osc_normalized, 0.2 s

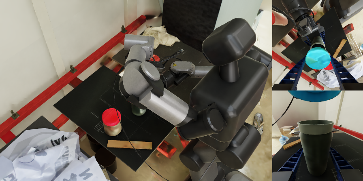R 369 105 80, 17 98 -10, 99 -17 0, 79. L 369 103 227, 0 0 -100, -83 56 0, 81. Camera -157 756 1295, 38 -46 -80, -77 -64 0

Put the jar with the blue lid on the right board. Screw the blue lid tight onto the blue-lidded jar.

[0.000, 0.000, 0.000, 0.000, 0.000, 0.000, 0.25, -0.001, 0.002, 0.019, 0.000, 0.000, 0.000, 0.21]
